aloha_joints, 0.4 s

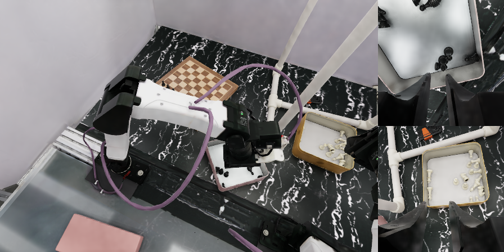R joints -10 42 45 -29 -9 7, 269 -321 236, 90 -1 -43, -8 -98 -16, 30. L joints -69 106 84 -52 -2 0, 139 -47 95, 13 -28 -95, -93 -38 -2, 20. Camera -120 -10 712, 45 20 -87, 42 -91 1
[-1.197, 1.843, 1.469, -0.899, -0.034, -0.008, 0.22, -0.171, 0.730, 0.792, -0.512, -0.165, 0.128, 0.32]

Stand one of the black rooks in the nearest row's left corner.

[-1.219, 1.885, 1.458, -0.889, -0.022, -0.020, 0.21, -0.171, 0.730, 0.792, -0.512, -0.165, 0.128, 0.32]
